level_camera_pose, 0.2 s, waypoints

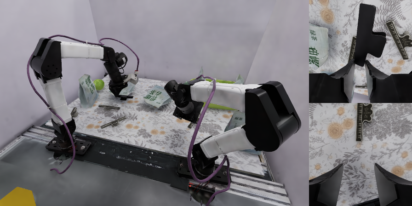R 156 474 542, 38 73 56, 84 -1 -55, 56. L -213 448 732, 23 97 11, 1 11 -99, 20. Camera 576, 0 57 82, 100 1 0
R539618386538573556584499445056 L447612433523597511501511401020

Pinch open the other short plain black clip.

R525618395521559578598485486056 L464607430523596517511515402000
